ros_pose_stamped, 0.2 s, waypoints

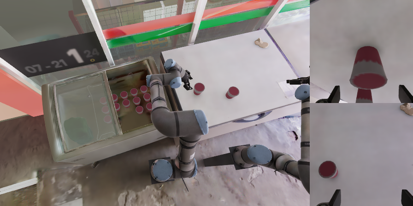R 378 -554 971, 50 3 -86, 4 -100 -2, 87. L 580 -28 705, -15 -61 -78, 97 -23 0, 87. Camera 3 350 1839, 38 -6 -92, -15 -99 0
right_pose: {position: {x: 0.3781, y: -0.5545, z: 0.9708}, orientation: {x: -0.965, y: -0.017, z: -0.262, w: 0.014}}
right_gripper: {position: 0.0871}
left_pose: {position: {x: 0.5800, y: -0.0283, z: 0.7047}, orientation: {x: 0.739, y: 0.585, z: -0.263, w: 0.207}}
left_gripper: {position: 0.0872}

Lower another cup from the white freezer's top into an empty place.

right_pose: {position: {x: 0.3774, y: -0.5550, z: 0.9716}, orientation: {x: -0.965, y: -0.012, z: -0.260, w: 0.014}}
right_gripper: {position: 0.0872}
left_pose: {position: {x: 0.5790, y: -0.0369, z: 0.6844}, orientation: {x: 0.739, y: 0.583, z: -0.264, w: 0.208}}
left_gripper: {position: 0.0876}
